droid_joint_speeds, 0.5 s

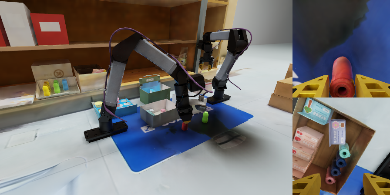R joints -11 71 67 -82 6 50, 191 -454 187, 6 -12 -99, -88 -48 1, 42. L joints -114 107 72 -42 1 6, -158 49 59, -11 -20 -97, -87 49 0, 25. Camera -624 524 449, 81 -44 -39, -48 -88 0

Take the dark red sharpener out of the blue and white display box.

[0.00, 0.00, 0.00, 0.00, 0.00, 0.00, 0.54, 0.00, 0.00, 0.00, 0.00, 0.00, -0.01, 0.46]
